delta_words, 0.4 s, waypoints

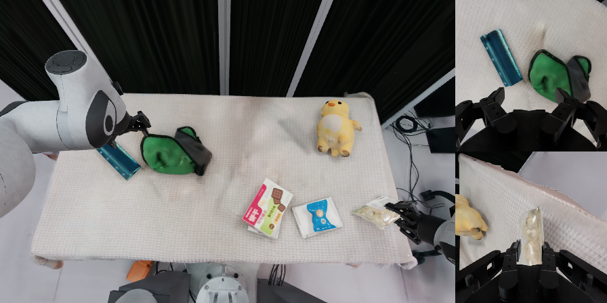R 512 779 111, -24 84 49, 36 54 -76, 31. L -281 684 312, -1 100 0, 91 1 42, 85. Camera 851, 1 93 37, 100 -1 0

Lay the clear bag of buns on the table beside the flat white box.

R right 19 down 18 near 42 tipaway 0 open 29 L right 0 tipaway 0 open 1
